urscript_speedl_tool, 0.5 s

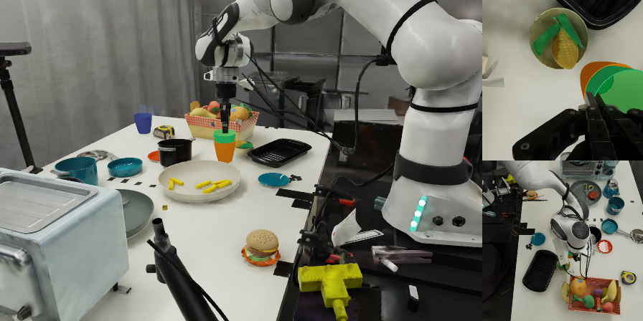R -54 398 1259, -1 99 -13, -4 -13 -99, 3. Camera 503, 0 38 93, 100 0 0

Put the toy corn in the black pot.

speedl(in_tool([0.001, 0.000, -0.026, 0.00, 0.00, 0.00]), a=5)
rq_move(181)
